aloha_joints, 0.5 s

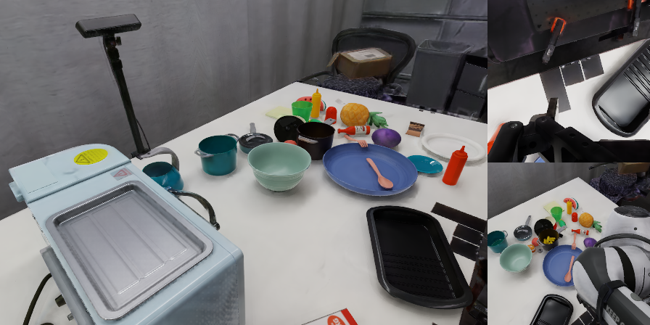R joints -12 -33 -19 -153 -2 109 -10, 272 -128 242, -14 23 -96, 27 94 19, 89. Camera 312 576 512, 57 -62 -54, -75 -66 -3
[-0.202, -0.570, -0.325, -2.677, -0.034, 1.910, -0.174, 1.00]

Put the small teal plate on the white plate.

[-0.197, -0.475, -0.328, -2.798, -0.158, 2.344, -0.256, 0.39]
